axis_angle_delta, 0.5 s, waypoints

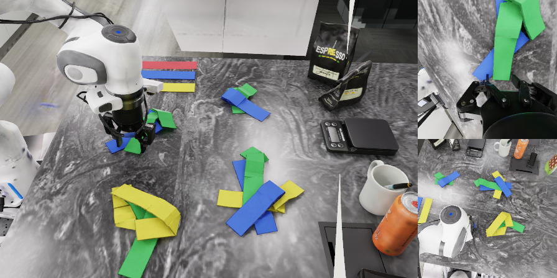R 362 -64 18, -5 3 -100, 91 -40 -6, 66. Camera 472 -766 711, 11 71 -70, 99 -14 1

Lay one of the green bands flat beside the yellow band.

position: 0.4 0.0 -0.7; rotation: 0.23 -0.95 -0.21 0.8; gripper: 6.7
